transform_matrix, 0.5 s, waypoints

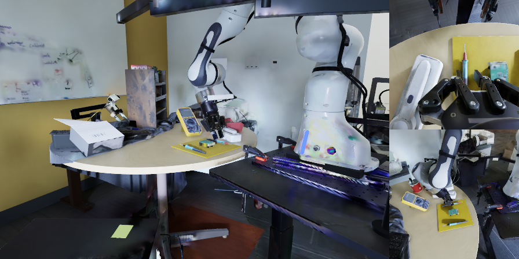R 454 6 36, -42 -3 -90, -7 100 0, 36. Camera -335 761 304, 77 -60 -21, -62 -79 -1
matrix: -0.903 -0.072 -0.425 0.454 -0.064 0.997 -0.033 0.006 0.426 -0.002 -0.905 0.036; gripper: 0.036

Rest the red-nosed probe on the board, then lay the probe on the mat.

matrix: -0.910 -0.063 -0.409 0.445 -0.058 0.998 -0.025 0.005 0.410 0.001 -0.912 0.020
